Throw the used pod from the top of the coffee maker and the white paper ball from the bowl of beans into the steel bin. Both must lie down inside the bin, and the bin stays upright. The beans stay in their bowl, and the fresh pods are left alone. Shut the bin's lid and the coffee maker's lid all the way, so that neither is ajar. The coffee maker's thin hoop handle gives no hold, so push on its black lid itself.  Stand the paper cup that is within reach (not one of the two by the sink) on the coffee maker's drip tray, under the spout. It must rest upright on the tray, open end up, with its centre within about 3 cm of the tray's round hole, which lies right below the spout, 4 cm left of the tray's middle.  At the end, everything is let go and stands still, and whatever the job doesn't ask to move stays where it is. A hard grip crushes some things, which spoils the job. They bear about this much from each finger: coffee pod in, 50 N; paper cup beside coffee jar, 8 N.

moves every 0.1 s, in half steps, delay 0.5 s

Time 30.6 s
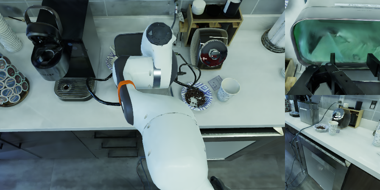C563 R508690383497593537400500490058e516603243

R500488500
R498478501501500502500
R494444519504500502500
R489414534507500503500
R482392551508502502500
R476384565507502503500
R471386575506502501500
R471394585506502501500
R474430590
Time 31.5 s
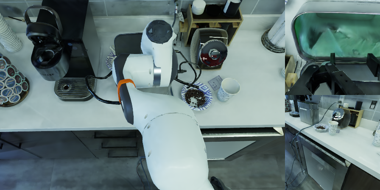C563 R508686385497592540400501490058e516603243

R479464590500500500500
R483502589
R485526592
R489540587
R491544583
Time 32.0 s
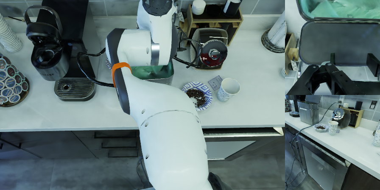C563 R504663396496588547400500491058e515605246

R492550566
R492554552
R493558536496498505500
R492556527496498505500
R495544511499498506500
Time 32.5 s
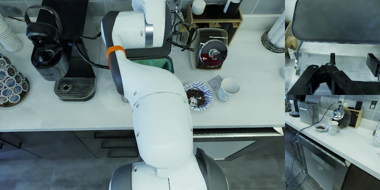C563 R502661409498588548400502491058e512612258

R495532496500498507500
R496518473500498507500
R497508453500498507500
R499498431499498506500
R499490416499498506500
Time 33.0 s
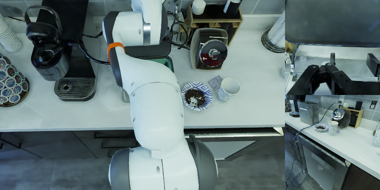C563 R502671416499589546400503492058e511617266

R500490403
R501496398
R502508392
R502520390
R503530391
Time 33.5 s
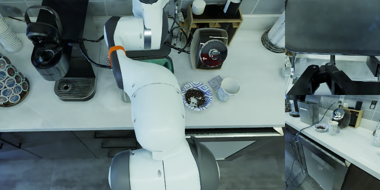C563 R502672414498588547400502492058e511615263

R503532398
R502528414
R500524425
R500520437
R501518444
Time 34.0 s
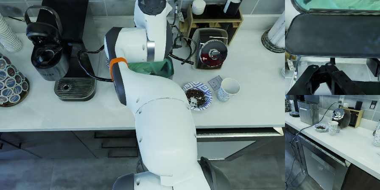C563 R503670401497588547400501491058e514607251

R501516451
R500514457
R498512465
R497510468
R497510468
